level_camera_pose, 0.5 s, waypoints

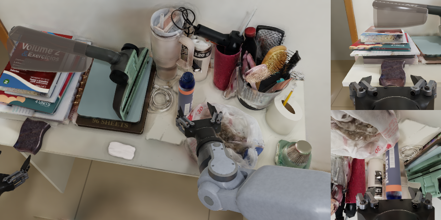R 79 797 459, -14 44 89, -99 -1 -15, 76. L -435 910 363, 13 34 93, 99 0 -14, 89. Camera 965, 0 87 49, 100 0 0
R520699365486544589401499485076 L391728341513534593599500486089

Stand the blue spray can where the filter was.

R517702371485545588401500484075 L391728341513534593599500487089
